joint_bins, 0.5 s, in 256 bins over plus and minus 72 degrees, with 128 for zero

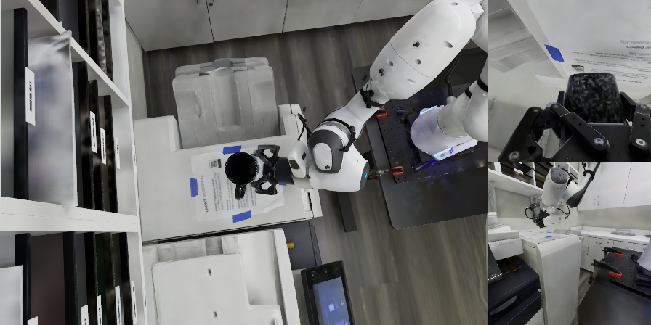R joints -45 26 52 -131 -129 137 119, 647 19 225, 76 -32 -56, 26 95 -18, 75. Camera 689 196 1225, -4 -19 -98, -98 20 0

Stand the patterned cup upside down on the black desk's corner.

133 121 134 133 195 125 57 102
